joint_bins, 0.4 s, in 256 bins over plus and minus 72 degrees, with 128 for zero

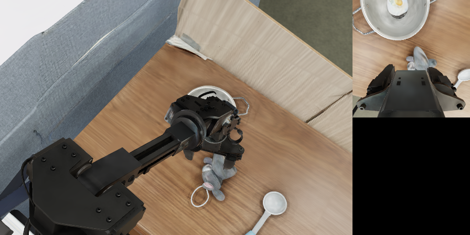R joints -2 25 11 0 53 -26, 354 -15 63, -1 -1 -100, 41 -91 1, 55. Camera 110 -144 803, 32 26 -91, 63 -77 0

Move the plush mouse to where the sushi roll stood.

124 125 135 128 124 122 253
